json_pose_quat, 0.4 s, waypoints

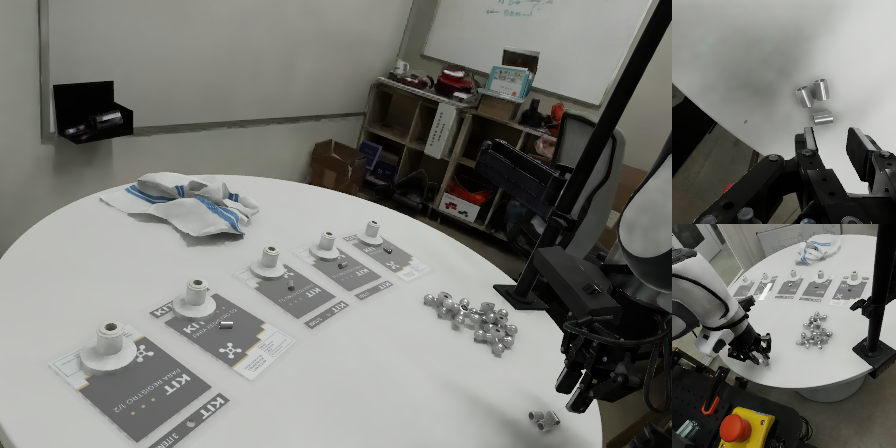R 298 -129 49, 0 1 -100, 56 -83 0, 29. Camera 380 460 403, 43 -81 -41, -80 -55 25
{"arm": {"position": [0.298, -0.129, 0.049], "rotation": [0.002, -0.957, -0.291, -0.002], "gripper": 0.029}}

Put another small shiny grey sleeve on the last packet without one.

{"arm": {"position": [0.298, -0.130, 0.022], "gripper": 0.030}}
